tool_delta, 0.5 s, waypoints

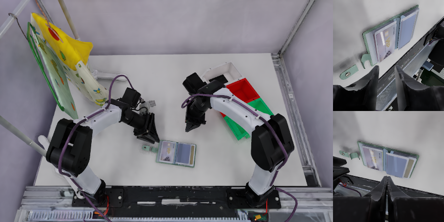R 59 864 390, -29 96 3, 95 29 -11, 0. L -76 901 356, 68 72 -11, 71 -69 -12, 25. Camera 972, -3 88 48, 100 3 0

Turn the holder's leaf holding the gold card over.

R485482545500500503500 L500500500500500500501
